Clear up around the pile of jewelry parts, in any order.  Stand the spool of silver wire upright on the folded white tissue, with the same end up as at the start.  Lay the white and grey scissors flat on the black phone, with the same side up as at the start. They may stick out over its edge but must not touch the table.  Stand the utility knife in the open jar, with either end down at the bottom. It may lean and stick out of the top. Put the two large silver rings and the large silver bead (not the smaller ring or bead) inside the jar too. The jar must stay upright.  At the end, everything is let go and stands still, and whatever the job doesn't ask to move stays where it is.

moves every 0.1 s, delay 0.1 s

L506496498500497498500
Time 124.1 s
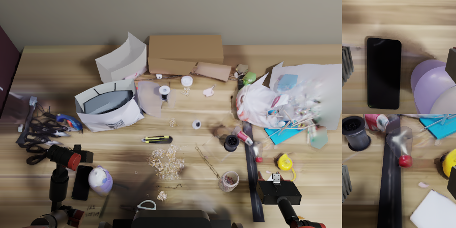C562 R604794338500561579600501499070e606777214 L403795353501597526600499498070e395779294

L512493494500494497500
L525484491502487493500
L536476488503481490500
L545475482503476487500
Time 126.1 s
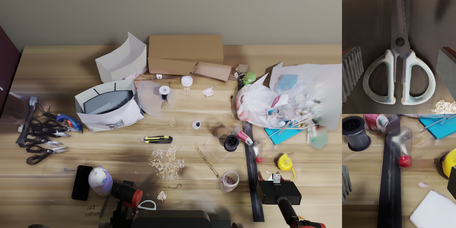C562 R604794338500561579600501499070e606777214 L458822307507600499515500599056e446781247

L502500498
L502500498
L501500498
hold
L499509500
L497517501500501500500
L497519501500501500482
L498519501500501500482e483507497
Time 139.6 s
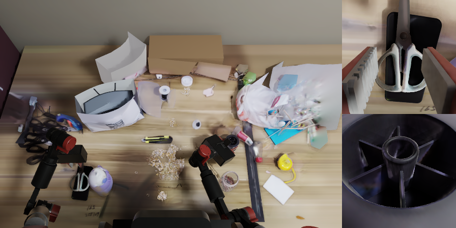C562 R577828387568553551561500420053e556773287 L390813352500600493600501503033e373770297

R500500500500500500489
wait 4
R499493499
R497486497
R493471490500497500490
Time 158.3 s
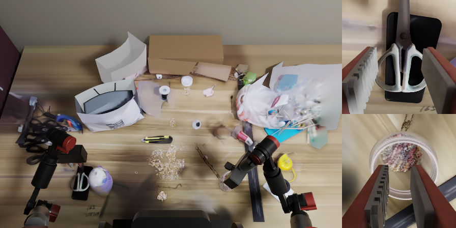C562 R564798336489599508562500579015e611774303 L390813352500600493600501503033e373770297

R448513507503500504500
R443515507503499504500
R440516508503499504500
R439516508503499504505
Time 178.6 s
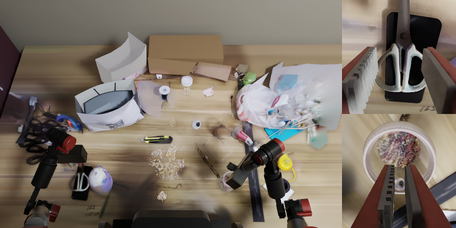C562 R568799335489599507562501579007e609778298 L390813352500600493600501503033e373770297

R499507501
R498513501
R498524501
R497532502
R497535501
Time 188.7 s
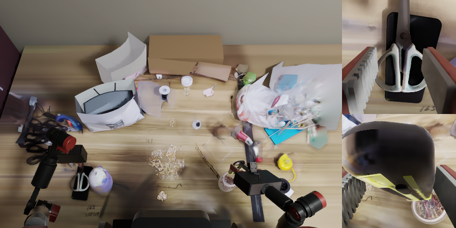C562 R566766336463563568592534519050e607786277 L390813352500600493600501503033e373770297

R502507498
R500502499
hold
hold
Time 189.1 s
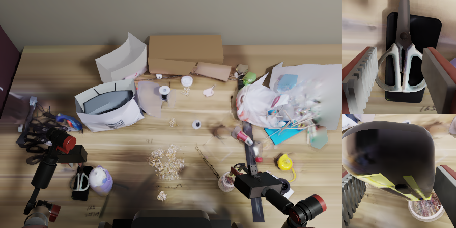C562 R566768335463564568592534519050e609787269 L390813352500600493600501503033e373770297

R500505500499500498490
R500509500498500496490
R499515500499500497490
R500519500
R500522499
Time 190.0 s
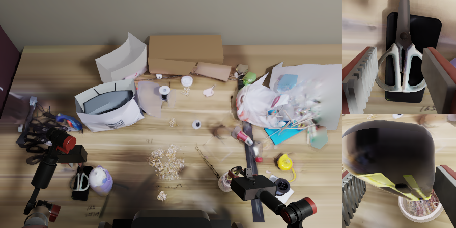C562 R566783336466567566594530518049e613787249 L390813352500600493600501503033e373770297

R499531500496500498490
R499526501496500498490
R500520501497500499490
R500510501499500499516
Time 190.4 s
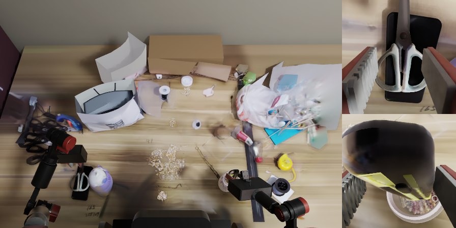C562 R566794336467571563594529517049e614786241 L390813352500600493600501503033e373770297

R500503499500500500516
R500500500500500500511
hold
hold
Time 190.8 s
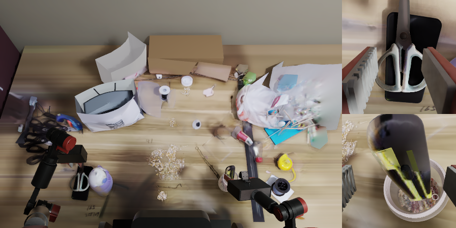C562 R566796336468571562594528516064e614786240 L390813352500600493600501503033e373770297

hold
hold
hold
hold
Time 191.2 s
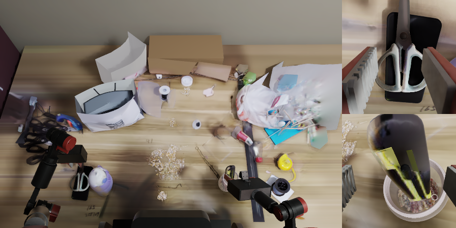C562 R566796336468571562595528516064e614786240 L390813352500600493600501503033e373770297

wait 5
R503493494
R506486488
R511476479500500500505
R515468472500500500505
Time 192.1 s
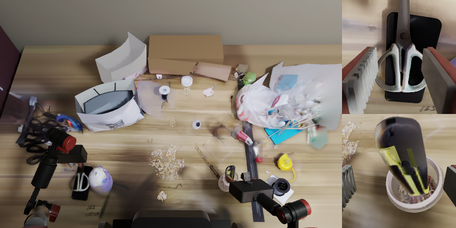C562 R568791332468571562594528517065e615786240 L390813352500600493600501503033e373770297

R512474477
R508482485
R504491493
R501498499
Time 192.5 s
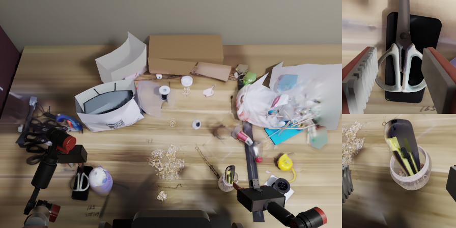C562 R572782324468571562595528517068e618785243 L390813352500600493600501503033e373770297

hold
hold
hold
hold
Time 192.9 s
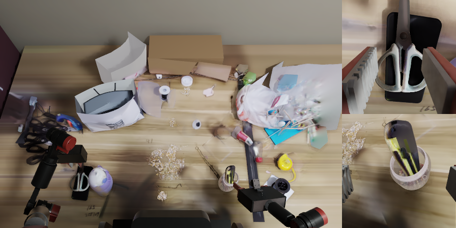C562 R572781324468571562595528517068e619785244 L390813352500600493600501503033e373770297

hold
hold
hold
hold
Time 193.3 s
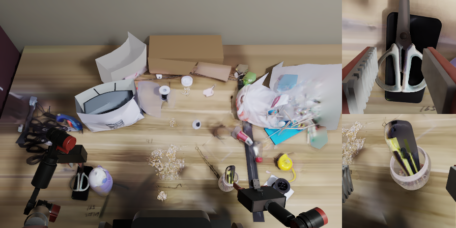C562 R572781324468571562594528517068e619785244 L390813352500600493600501503033e373770297

hold
hold
hold
hold
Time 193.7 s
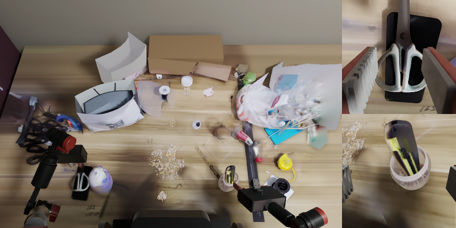C562 R572781324468571562594528517068e619785244 L390813352500600493600501503033e373770297

done
